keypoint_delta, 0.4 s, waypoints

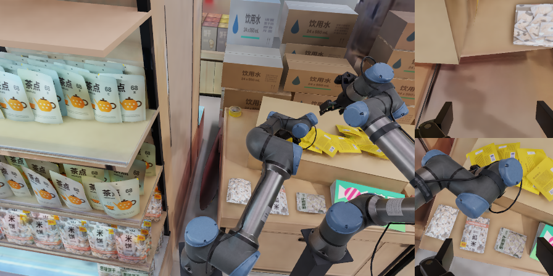R 569 630 962, -8 87 49, 99 1 15, 87. L 416 1033 1220, -61 77 20, -25 5 -97, 88. Camera 1165, 3 64 77, 100 -5 0

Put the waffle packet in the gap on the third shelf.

L610609458458463556510472536
